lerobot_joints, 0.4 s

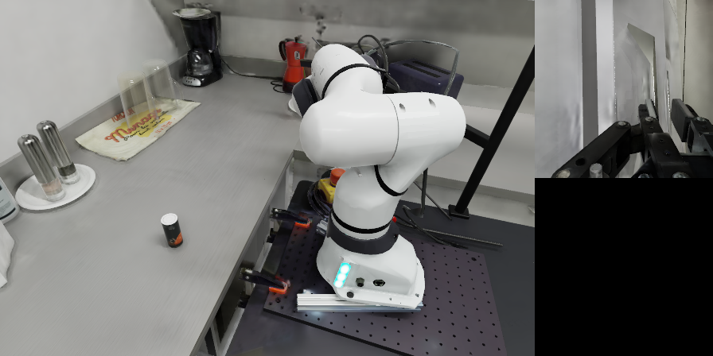R joints -63 87 -23 -88 -117 168 64, 497 -40 -263, 37 -41 -83, -90 5 -43, 21. Camera -485 25 682, 74 25 -62, 32 -95 0
{"j1.pos": -63.5, "j2.pos": 87.4, "j3.pos": -22.6, "j4.pos": -87.9, "j5.pos": -117.0, "j6.pos": 168.1, "j7.pos": 63.7, "grip.pos": 24}

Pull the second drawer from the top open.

{"j1.pos": -62.3, "j2.pos": 85.7, "j3.pos": -25.1, "j4.pos": -93.5, "j5.pos": -111.7, "j6.pos": 179.7, "j7.pos": 48.7, "grip.pos": 24}
